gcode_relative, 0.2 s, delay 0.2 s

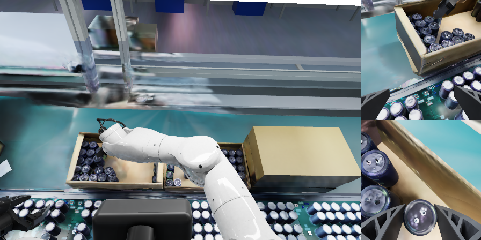R 526 236 180, 50 35 -79, 70 -70 13, 34. L 257 418 227, 75 -28 -60, -37 -93 -3, 90. Camera -29 -38 951, 69 -3 -73, 0 -100 3

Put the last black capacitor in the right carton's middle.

T1 G91 G1 X-11.4 Y-21.3 Z37.7 A0.2 B-0.1 C-0.5 S21.8
